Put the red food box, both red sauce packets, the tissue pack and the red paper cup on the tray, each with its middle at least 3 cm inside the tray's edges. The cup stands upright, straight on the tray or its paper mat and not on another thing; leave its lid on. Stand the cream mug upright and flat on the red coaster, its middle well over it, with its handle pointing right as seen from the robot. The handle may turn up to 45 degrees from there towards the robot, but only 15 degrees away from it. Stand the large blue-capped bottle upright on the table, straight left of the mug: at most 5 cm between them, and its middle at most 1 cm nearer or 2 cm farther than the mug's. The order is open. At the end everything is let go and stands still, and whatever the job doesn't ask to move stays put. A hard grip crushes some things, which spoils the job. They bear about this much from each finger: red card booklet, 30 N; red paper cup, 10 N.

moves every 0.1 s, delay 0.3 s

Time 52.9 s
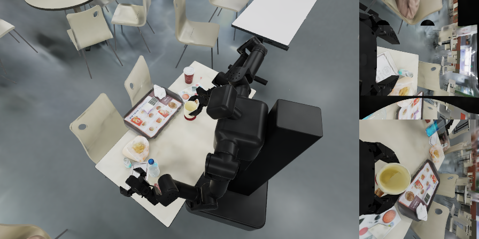C559 R514813459430571491487500599092e616715504 L423803338433558546555497583108e539798312

R501507501
R501504501500500500517
R501502501500500500517
R501502501500500499514
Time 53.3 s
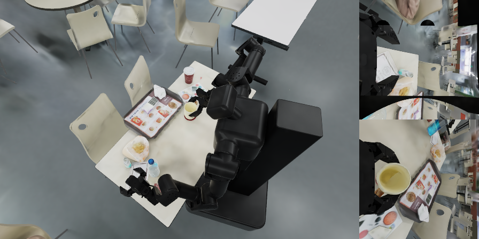C559 R514816459430571491487500599092e615717504 L423803338433558546555497583108e539798312

R502503501500500499507
R502502501
R502502501
R502502501
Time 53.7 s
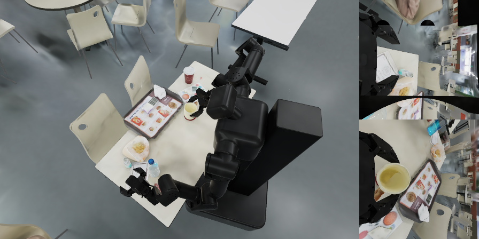C559 R514816459429570491488500599108e614717505 L423803338433558546555497583108e539798312

hold
R505497501
R508493501
R510489500
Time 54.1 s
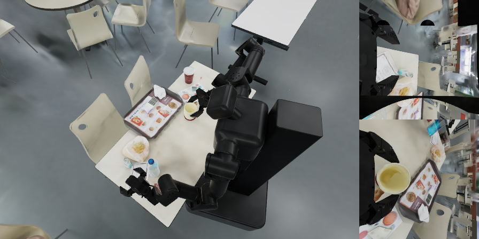C559 R514816459429570491487500599108e615716504 L423803338433558546555497583108e539798312

R510488501
R510488501
R509488501
R507491501
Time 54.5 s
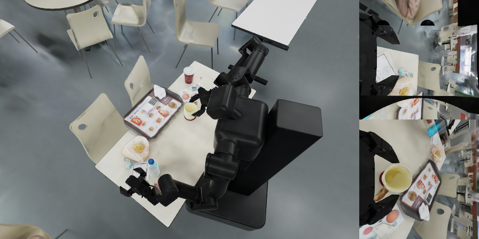C559 R518813460430571491488500599108e620712501 L423803338433558546555497583108e539798312

R507491501
R508489500
R509487501
R509488501
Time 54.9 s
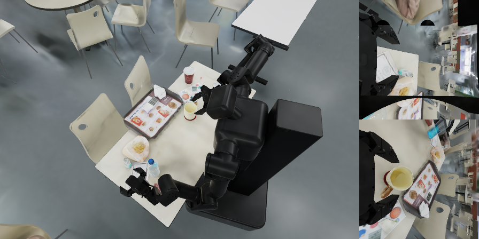C559 R522809460430571491488500599108e625707497 L423803338433558546555497583108e539798312

R509488501e505479489
R509488501e503478489
R507493500
R502497500
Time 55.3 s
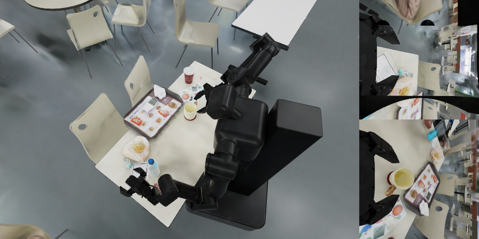C559 R525805461430571491488500599108e629701493 L423803338433558546555497583108e539798312

R499498498
R499498498
R499498498
R499498499
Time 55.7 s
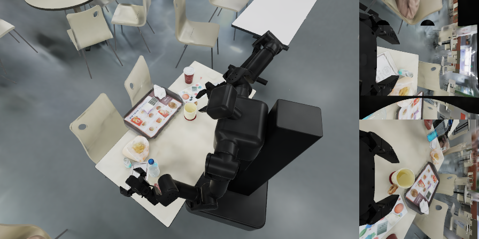C559 R528803461430571491488500599108e629696490 L423803338433558546555497583108e539798312

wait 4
R498499503e498499501
R495498513500505500500e492495504
R491496528501510501500e484492509
R487496540501515502500e476490513
R484496552501519502500e470490516
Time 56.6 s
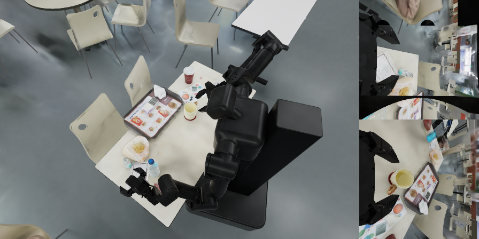C559 R527802462429570492489501599108e628695491 L423803338433558546555497583108e539798312

R483496561501523502500e465491517
R484496569502526502500e462494517
R488499571501529502500e461498517
R494501572501531502500e461503517
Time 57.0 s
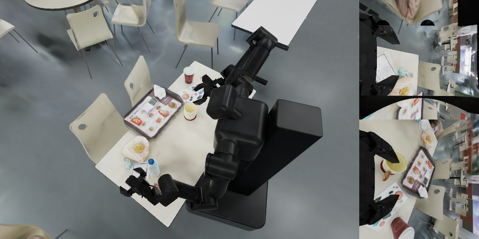C559 R520799481427568511515500599108e619692496 L423803338433558546555497583108e539798312

R502504568501531501500e463507515
R509507561501531500500e468510513
R515509551500529500500e473513511
R517509539500524500500e479512508
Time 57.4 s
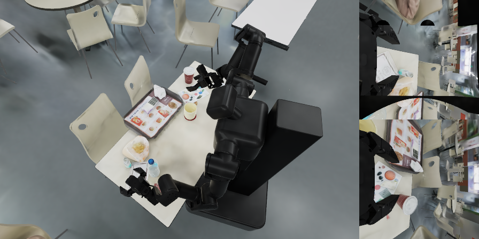C559 R518798515440564547562500578108e603692503 L423803338433558546555497583108e539798312

R517508528500518499500e485510506
R511506516500511499500e491507503
R505503507500505500500e496504502
R501501502
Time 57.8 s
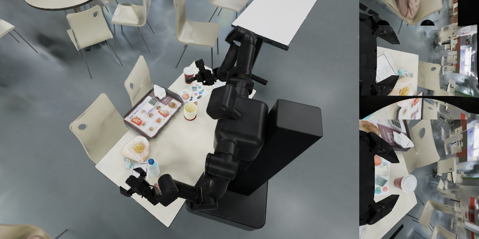C559 R524800531459564565585500553108e594696507 L423803338433558546555497583108e539798312

R501501501
hold
hold
hold
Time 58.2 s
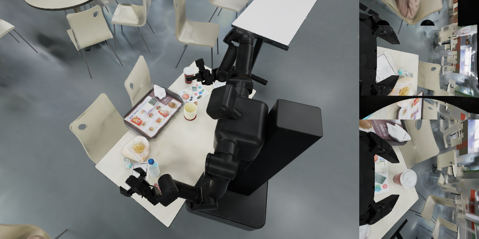C559 R526801534464565567588500547108e592698508 L423803338433558546555497583108e539798312

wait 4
R498504505
R496508509
R494509509
R494509509
R493509509
R493509510
R493509510
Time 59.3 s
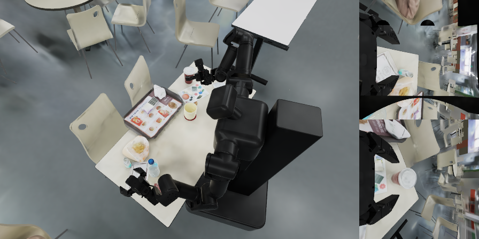C559 R524805538464564567588500547108e592701509 L423803338433558546555497583108e539798312

R495507508
R495507507
R494509508
R494510509
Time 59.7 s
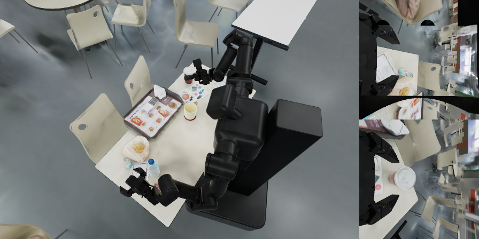C559 R522808542464564568588500547108e593704509 L423803338433558546555497583108e539798312

R494509509
R494507508
R495507507500499500495
R495507507500499500495
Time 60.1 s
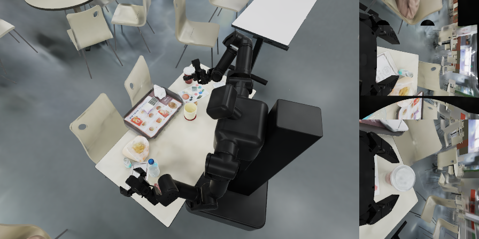C559 R520812546464564567588500547108e593708510 L423803338433558546555497583108e539798312

R496506506500500500495
R496505505500500500495
R496504504500500500495
R497502502500500500495
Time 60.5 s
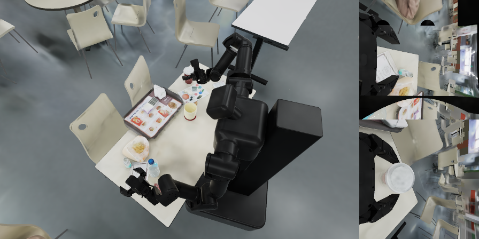C559 R519815548464564567588500547105e594711510 L423803338433558546555497583108e539798312

R498501500500500500495
R499500499500500500495
R500500499500499500495
R500500500500499500495
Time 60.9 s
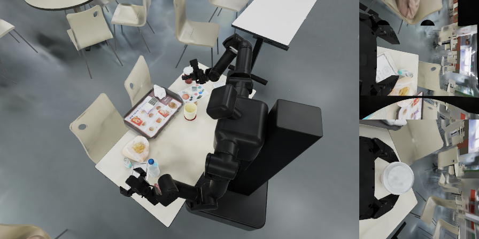C559 R518816550464564568588500547098e594713511 L423803338433558546555497583108e539798312

R500500500500500500495
R500500499500500500495
R500500499500500500495
R500500499500500500495
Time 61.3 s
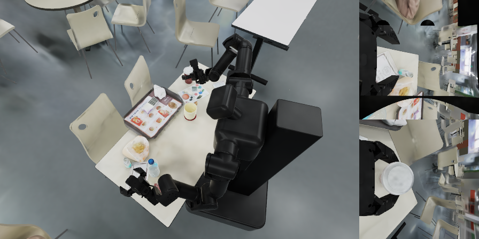C559 R518816550464564568588500547093e594713511 L423803338433558546555497583108e539798312

R500500499500500500495
R500500500500500500495
R500500500500500500495
R500500500500500500495
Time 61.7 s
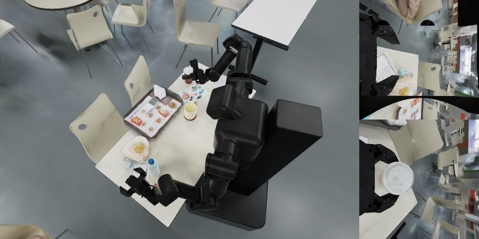C559 R518816550464564568588499547087e594713511 L423803338433558546555497583108e539798312

R500500500500500500495
R500500500500500500495
R500500500500500500495
R500500500500500500495
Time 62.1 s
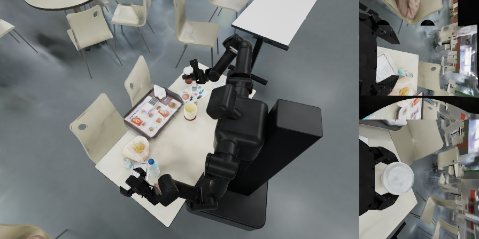C559 R518816550464564568588499547082e594713511 L423803338433558546555497583108e539798312

hold
hold
hold
hold
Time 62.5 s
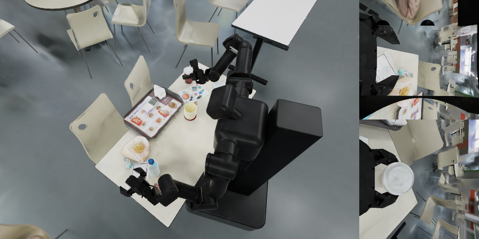C559 R518816550464564568588499547077e594713511 L423803338433558546555497583108e539798312

R500495500500500500495
R500491500500500500495
R499486501500500501495
R499485500500500501508
R499484500
R499488500
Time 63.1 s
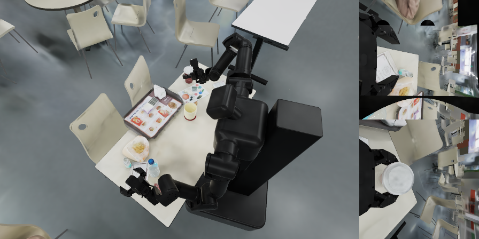C559 R518813549464564568588500547076e593710510 L423803338433558546555497583108e539798312

R499493501
R499498501
hold
hold
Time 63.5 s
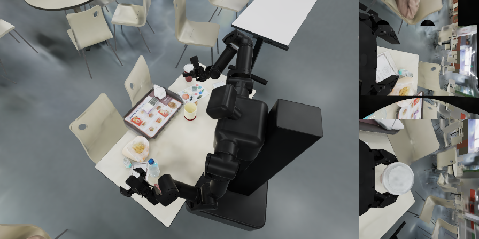C559 R518809549464564568588500547076e593705510 L423803338433558546555497583108e539798312

R491497494499496500500e500497499
R470493476498487501500e500495499
R447486452498476503500e499494499
R432478429497467504500e499493498
R433472413498462503500e500490498
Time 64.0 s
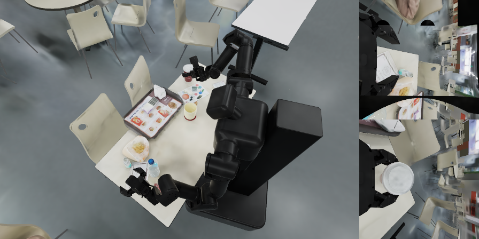C559 R515809547461565565586500552076e593704509 L423803338433558546555497583108e539798312

R443468407500460503500e500490497
R459470409502461502500e501490497
R476474421504466501500e501491497
R487480440504474500500e501492498
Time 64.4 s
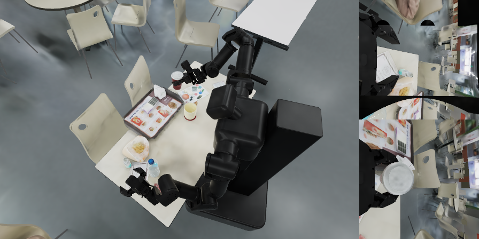C559 R490801516433565535551505586076e593701509 L423803338433558546555497583108e539798312

R494488465503485500500e500495499
R497493488502494500500e500498499
R499498497
R499498500
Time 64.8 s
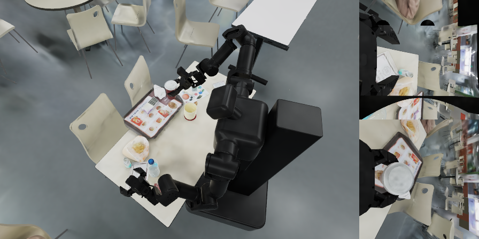C559 R480793487424565506509501600076e593698508 L423803338433558546555497583108e539798312

hold
hold
hold
R500505500
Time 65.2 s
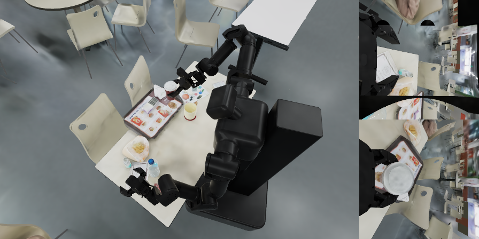C559 R480792485424565504506500600076e593698508 L423803338433558546555497583108e539798312

R500511500
R500516501
R500517502
R500516501
R501516501
R501516501
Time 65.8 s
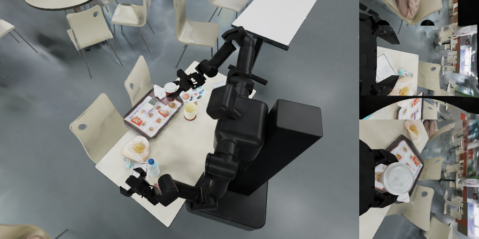C559 R480796484424564504505500600076e593702509 L423803338433558546555497583108e539798312

R500514502
R500513502
R500514502
R500516502
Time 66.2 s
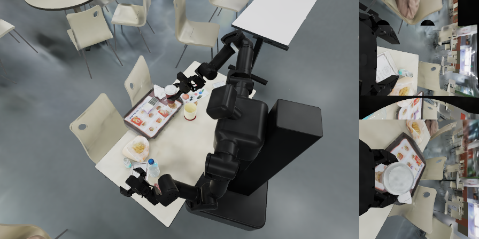C559 R480802484424565504505500600076e593710510 L423803338433558546555497583108e539798312

R500516502
R500513502
R501513502
R500514502
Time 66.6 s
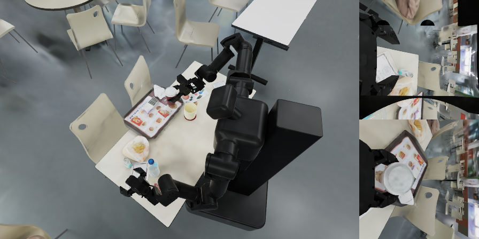C559 R480807484424565504505500600076e593715511 L423803338433558546555497583108e539798312

R501510501
R500507501
R500506502
R500505502500501500527
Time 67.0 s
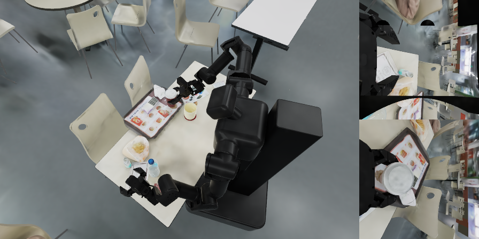C559 R480812484424565504505500600076e594721511 L423803338433558546555497583108e539798312

R500503501500501500527
R501502501500500500522
R501501502500500500509
R501501502
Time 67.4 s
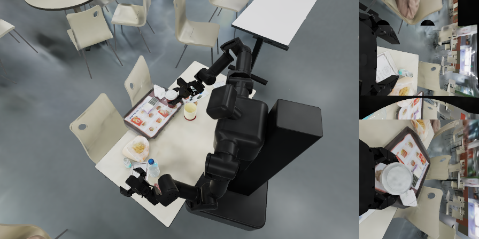C559 R480814484424564504506500600094e594723511 L423803338433558546555497583108e539798312

R501502502
R501502501
hold
R505497500
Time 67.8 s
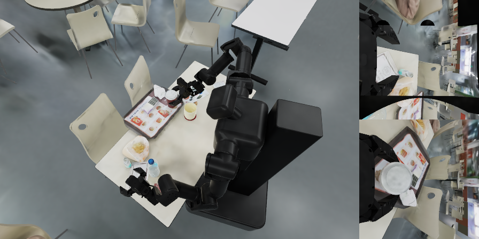C559 R480813485423564504506500600104e594723511 L423803338433558546555497583108e539798312

R509492500
R510492498
R511493498501500500504
R512492498
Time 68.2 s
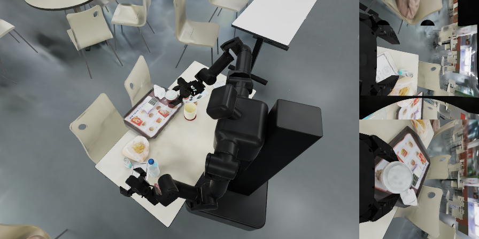C559 R481812485423564504506500600104e594720511 L423803338433558546555497583108e539798312

R512491498
R512491499
R512490499
R511490498
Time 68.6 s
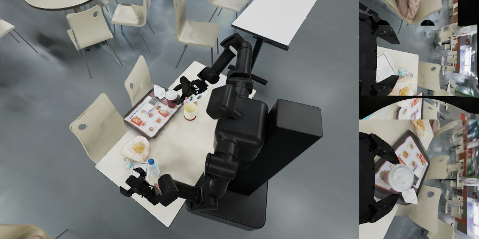C559 R486809485423564505506500600107e593711511 L423803338433558546555497583108e539798312

R509491498
R508490498
R508488498
R508487498
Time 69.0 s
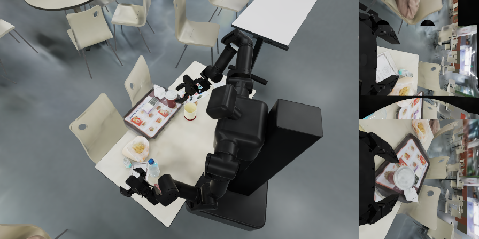C559 R490806485423564505506499600108e592703509 L423803338433558546555497583108e539798312

R508487499
R508487499
R508487498
R508486498
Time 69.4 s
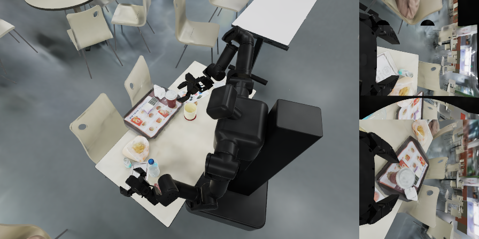C559 R494801484423564505506499600108e592696507 L423803338433558546555497583108e539798312

R506489499
R502489499
R500486499
R499483498
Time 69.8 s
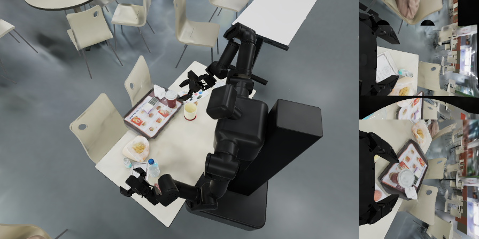C559 R497796484423564505506499600108e592688504 L423803338433558546555497583108e539798312

R500483499
R500483498
R499483499
R499483499
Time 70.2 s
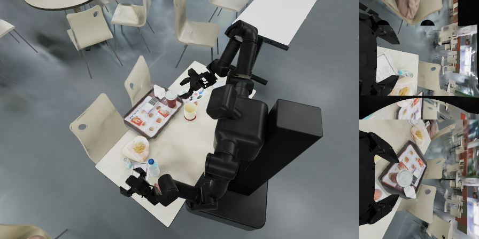C559 R497792484424564505506500600108e592683501 L423803338433558546555497583108e539798312

R499486499
R499492498
R499497498
R499498498
